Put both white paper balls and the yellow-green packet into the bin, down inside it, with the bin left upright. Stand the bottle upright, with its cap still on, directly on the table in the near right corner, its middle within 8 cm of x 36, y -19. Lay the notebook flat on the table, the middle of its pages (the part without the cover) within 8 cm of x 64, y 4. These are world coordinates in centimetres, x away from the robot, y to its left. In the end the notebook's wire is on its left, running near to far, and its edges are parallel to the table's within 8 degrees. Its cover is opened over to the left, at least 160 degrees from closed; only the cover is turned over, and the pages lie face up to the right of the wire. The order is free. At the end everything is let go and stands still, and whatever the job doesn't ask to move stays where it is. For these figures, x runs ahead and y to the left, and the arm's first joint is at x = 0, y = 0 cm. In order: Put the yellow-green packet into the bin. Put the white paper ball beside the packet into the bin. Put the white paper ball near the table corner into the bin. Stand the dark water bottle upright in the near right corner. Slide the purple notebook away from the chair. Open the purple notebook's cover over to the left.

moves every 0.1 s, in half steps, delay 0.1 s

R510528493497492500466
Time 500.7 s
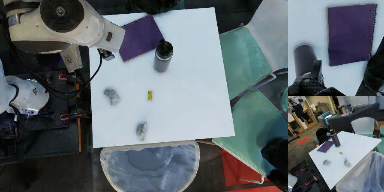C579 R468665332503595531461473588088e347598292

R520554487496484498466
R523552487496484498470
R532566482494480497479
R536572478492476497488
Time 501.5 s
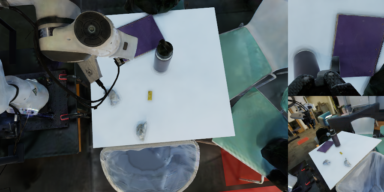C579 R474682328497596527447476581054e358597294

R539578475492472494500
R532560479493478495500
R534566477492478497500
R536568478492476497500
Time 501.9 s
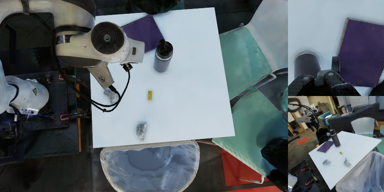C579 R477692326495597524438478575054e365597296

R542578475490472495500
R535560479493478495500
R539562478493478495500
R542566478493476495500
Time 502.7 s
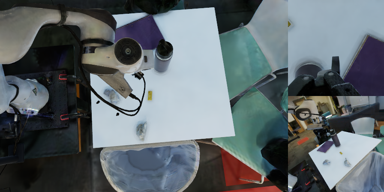C579 R484714321492598517423483561054e381599300

R552574474492472494500
R542556478493478495500
R545560475493478495500
R549564474493476493500
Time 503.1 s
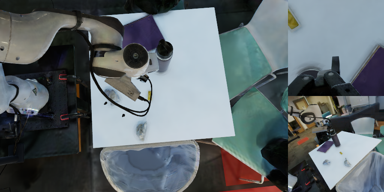C579 R488724318492599514416486553054e389602303

R554574473493472493500
R544558476495478494500
R545564475495478494500
R549566474495476494500
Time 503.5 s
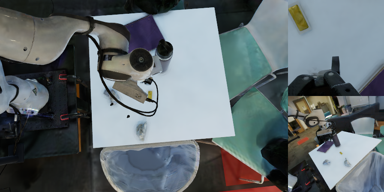C579 R492734316493599510410489543054e397605305

R554576473493472493500
R546558479495480494500
R548564481495478494500
R550566481496476493500
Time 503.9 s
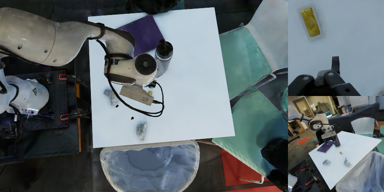C579 R496744313494600506406492534054e405610307

R555576477496472493500
R545558481497480494500
R548564481497478494500
R549564482497478494500
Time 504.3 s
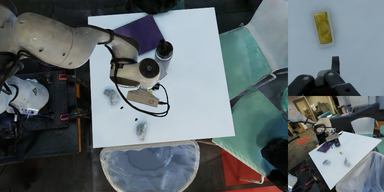C579 R501754310495600504403494523054e412615309

R549564482496476493500
R546560482496478493500
R537542488497484494500
R534532490499486496500
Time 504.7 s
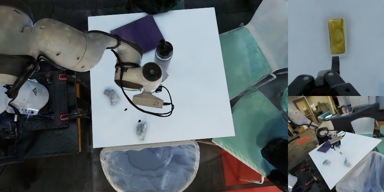C579 R504763308497600501401496514054e418620309

R534524490499488496500
R534522490500488494500
R532522490500490494500
R527520491499490496500
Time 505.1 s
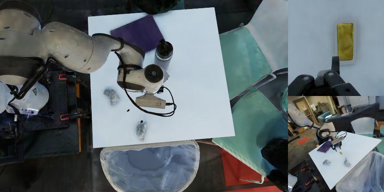C579 R506767307497600501400497510054e421623309

R526518493499490496500
R526518493499490496500
R527518494500490494500
R524512494500492494500
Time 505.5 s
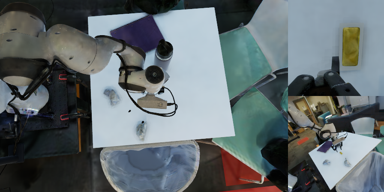C579 R507770307498600500400498506054e423625309

R522508494500494497500
R520502495
R519498497
R517498498
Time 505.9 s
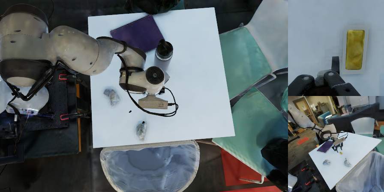C579 R508771306498600500400498505054e424627309

R516498496
R513498496
R507500496
hold
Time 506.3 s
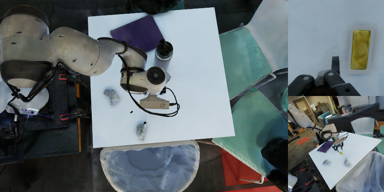C579 R510771306499600500400499504054e424627308

hold
hold
hold
hold
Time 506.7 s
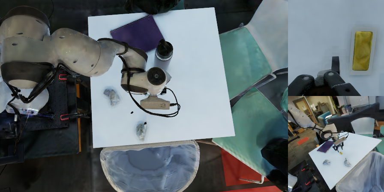C579 R510771306499600500400499503054e424627308

hold
R496504501
R493510501
R491514502
R490518501
R493520501
R493518501500502497500
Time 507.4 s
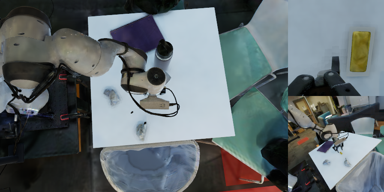C579 R509773306498600500400498503054e425628308

R497518500
R497520500
R497518500
R497518500
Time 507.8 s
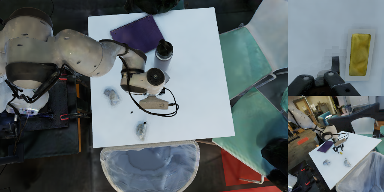C579 R509776306498600500400498503054e426629309

R499518501
R500514500
R501512501
R503512500
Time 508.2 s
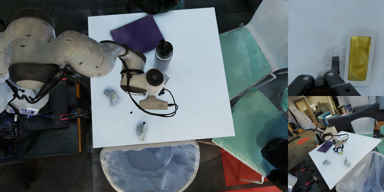C579 R508778306498600500400498503054e427631309

R504512502
R504512502
R504512502
R504512502
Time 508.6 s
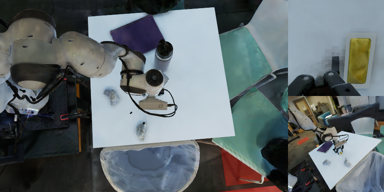C579 R508779306498600499400498503054e427631309

R506512500
R506512500
R507512502
R506516500
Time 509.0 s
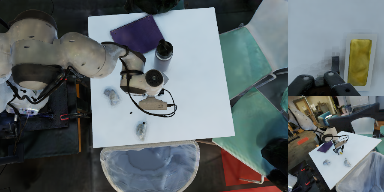C579 R508780306498600500400498503054e428632308

R500500500500500500500
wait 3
R500498500500500500460
R500496500500500500460
R497498500500500500460
R494500500500500500460
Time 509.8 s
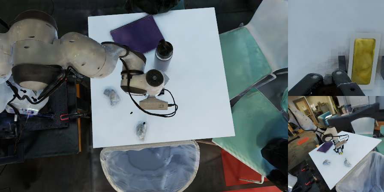C579 R509780306499600500400499503032e428632308

R490502498500500503468
R489502499500500503474
R489502499500500503475
R489502499500500503475
R489502499
R489502499
R489502499
R489502499
R489472499
R489440499
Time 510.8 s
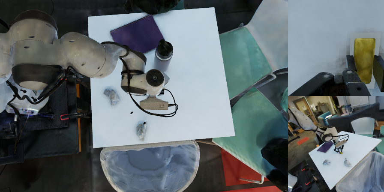C579 R509779306499600500400499503024e427631308

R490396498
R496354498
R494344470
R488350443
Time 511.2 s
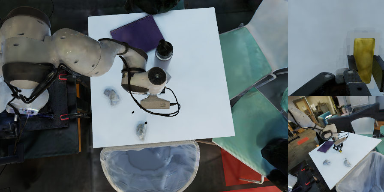C579 R510766306497600500400497502023e423625307

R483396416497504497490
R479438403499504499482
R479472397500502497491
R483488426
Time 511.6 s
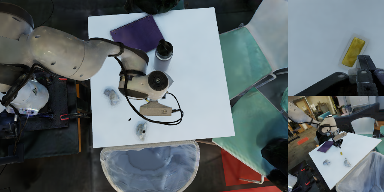C579 R509755293498600500400498504000e417618304

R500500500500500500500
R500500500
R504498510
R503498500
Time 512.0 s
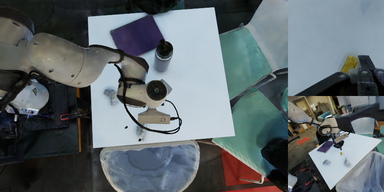C579 R507755289497600500400497503000e416618302

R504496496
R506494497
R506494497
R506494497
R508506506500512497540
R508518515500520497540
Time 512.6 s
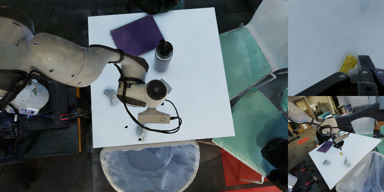C579 R507756289496600500400496504003e417619302

R510536529499534496540
R512550543500542494540
R512546540500534494533
R511546539500532494525
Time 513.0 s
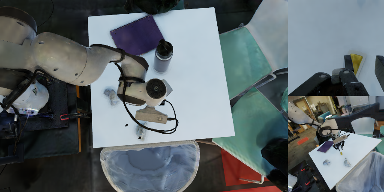C579 R507760293497600500402497519038e418620303

R511540533500530494516
R512534527500530494507
R512530525499526496500
R512522519499520496500
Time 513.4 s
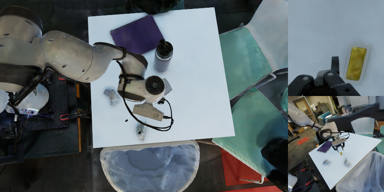C579 R507766297498600501405498531054e421623305

R512518516499518496500
R514516515499516496500
R515516513499516496500
R515518513497518494500
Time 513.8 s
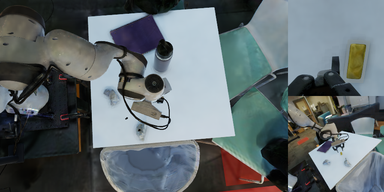C579 R507768299498600501407498537054e422624307

R516518515497518494500
R515514511499514496500
R514510506499510496500
R515506502499506496500
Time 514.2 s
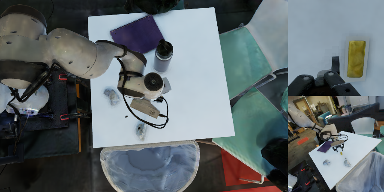C579 R507770300498600500409498542054e423625308

R517504501499506496500
R515502502499504496500
R515504502499504496500
R513504502
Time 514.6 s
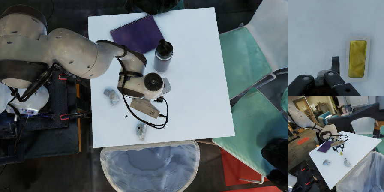C579 R508770300499600500410499543054e423625308

R510504502
R506502500
hold
hold
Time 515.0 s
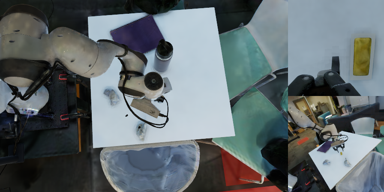C579 R509770301500600500410500544054e423626309

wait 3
R498504504
R497510506
R497514508
R497518508
R498522510
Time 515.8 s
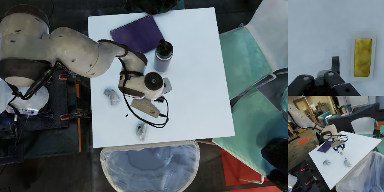C579 R509772301500600499410500544054e424627309

R498520510
R501520510
R501520510
R502518509
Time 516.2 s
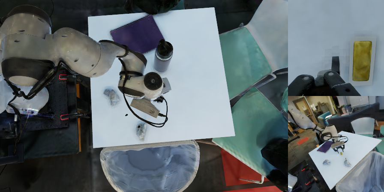C579 R508774301500600499410501544054e425628310

R502520509
R502520509
R502520509
R504518507
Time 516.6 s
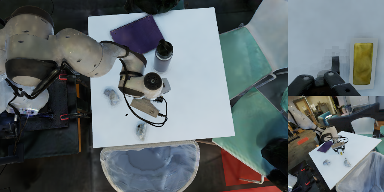C579 R508777301500600499410501544054e426630310

R504518507
R503516506
R503514506
R503512506
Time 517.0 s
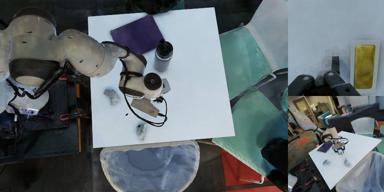C579 R508779301500600498410501544054e427631311

R503512506
R503512506
R503512506
R503512506
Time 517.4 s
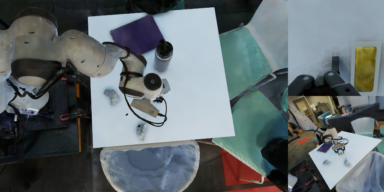C579 R508780301500600498410501544054e427632311

R503514506
R503518506
R500500500500500500500
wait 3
R500498500500500500460
R500496500500500500460
R500498500500500500460
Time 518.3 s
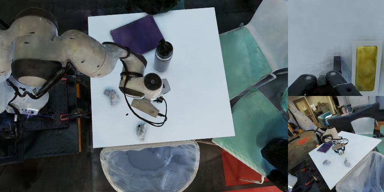C579 R509780301501600498411501545041e427632311

R496500498500498500460
R494502500499498501468
R493504498499498501474
R493504498499498501476
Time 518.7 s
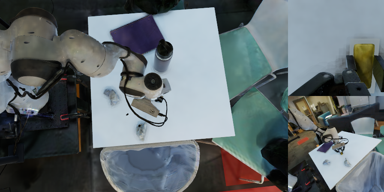C579 R509779301501600498411501545024e427632311

R493504498501500501476
R493504498501500501476
R493504498
R493504498
R493504498
R493470498
R493438498
R493390498
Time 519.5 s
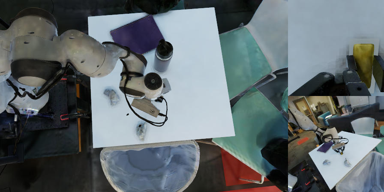C579 R510779301501600498410502544024e426630310

R489348499
R482342465
R472354434501498504490
R464402411501496504490
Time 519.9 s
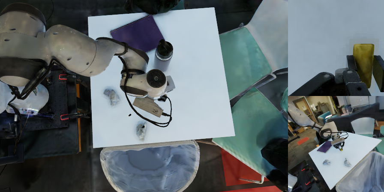C579 R512760298502600498411503545024e421623308

R462446402501492504490
R465476402504490504490
R469490431504492504490
R475490434504492504490
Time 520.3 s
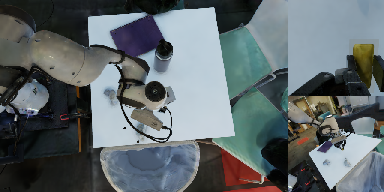C579 R510755282501600497410502544024e417619302

R479488433503490503490
R482486424504490502490
R484486436504490502490
R488486430504492502490
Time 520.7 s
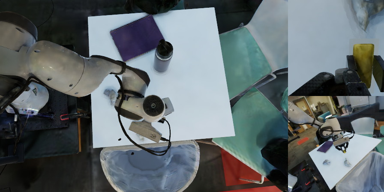C579 R508755270501600497409502541024e417619298

R490486427504490502490
R495486421506490503490
R496486436506492503490
R500490432506492503490
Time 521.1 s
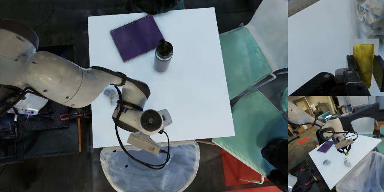C579 R506754258501600497408502539024e417619293

R502494428504492502490
R502496419504490502490
R502496434506492503490
R502496431506492503490
